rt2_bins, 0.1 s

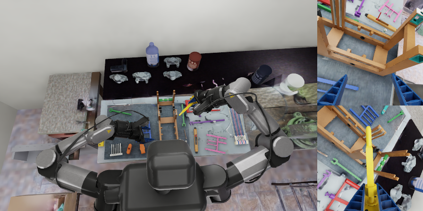R 390 -184 252, 17 53 -83, 68 55 49, 18. L 268 51 132, 0 -76 -65, -91 -27 31, 71. Camera 21 -1 1133, 39 -1 -92, -6 -100 -2

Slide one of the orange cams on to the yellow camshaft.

0 128 128 128 128 128 128 255 119 141 117 132 114 121 73
